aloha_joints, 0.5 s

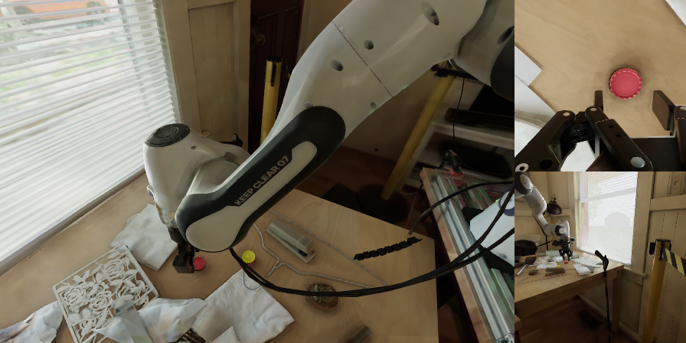R joints 25 59 -11 -82 13 141 -3, 685 198 31, 2 0 -100, -22 97 0, 52. Camera 471 481 580, 18 -75 -64, -97 -26 4
[0.429, 1.029, -0.184, -1.429, 0.227, 2.457, -0.053, 0.59]

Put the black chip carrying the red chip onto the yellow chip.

[0.431, 1.045, -0.183, -1.445, 0.230, 2.477, -0.054, 0.60]
